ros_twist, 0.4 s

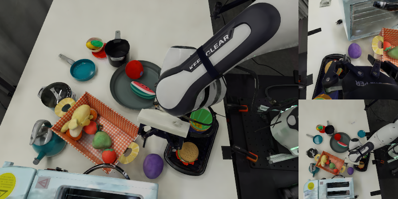R 510 126 89, 14 60 -79, 95 -30 -5, 84. Camera 527 268 731, 3 -46 -89, -100 -6 0

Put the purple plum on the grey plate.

twist: {linear: {x: 0.012, y: 0.056, z: -0.075}, angular: {x: 0.01, y: 0.03, z: -0.04}}
gripper: {position: 0.084}
